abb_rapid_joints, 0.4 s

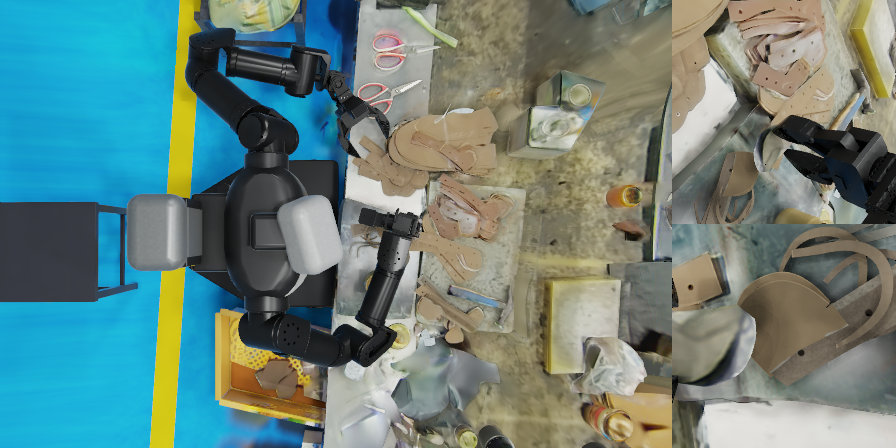R joints -45 -19 71 -98 57 -6 93, 391 4 85, 21 -6 -98, 26 97 0, 42. L joints 56 38 32 -136 23 16 -47, 277 241 190, 49 -70 -53, -82 -57 0, 92. Camera 158 -13 2000, 0 2 -100, 100 -1 0
T_ROB_R: MoveAbsJ [-45.4,-19.2,71.5,-98.1,57.3,-6.2,93.3], vmax, fine, tool0;
T_ROB_R: g_MoveTo 42.4;
T_ROB_L: MoveAbsJ [56.4,37.9,31.9,-136.0,23.3,15.6,-46.7], vmax, fine, tool0;
T_ROB_L: g_MoveTo 92.0;

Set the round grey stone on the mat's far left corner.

T_ROB_R: MoveAbsJ [-45.2,-19.1,71.8,-97.4,57.7,-6.3,92.6], vmax, fine, tool0;
T_ROB_R: g_MoveTo 0.0;
T_ROB_L: g_MoveTo 92.4;
